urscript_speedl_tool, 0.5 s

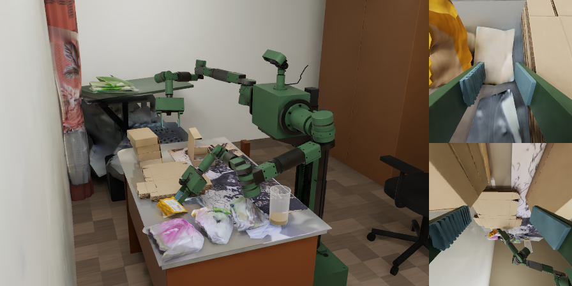R -240 662 2093, 5 88 -48, 97 8 24, 86. L -162 859 1612, -61 76 -22, -33 0 94, 42. Camera 876, 0 34 94, 100 0 0

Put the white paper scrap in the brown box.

speedl(in_tool([0.000, 0.000, 0.000, 0.00, 0.00, 0.00]), a=5) # right
rq_move(0) # right
speedl(in_tool([0.000, 0.000, 0.000, 0.00, 0.00, 0.00]), a=5) # left
rq_move(173) # left
